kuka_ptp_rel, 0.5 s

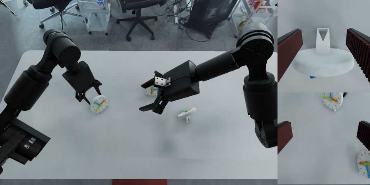R joints -46 77 92 -102 63 104 -28, 447 7 230, 5 64 -77, 100 -8 0, 86. L joints 26 86 -77 -65 -38 115 -93, 526 242 62, -5 -7 -100, 72 -69 1, 60. Camera 208 24 740, 46 -1 -89, 0 -100 1

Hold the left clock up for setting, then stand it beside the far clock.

L: PTP_REL {A1 3.03, A2 0.92, A3 0.82, A4 0.68, A5 1.33, A6 -4.08, A7 0.98}
L: GRIP(46.2)
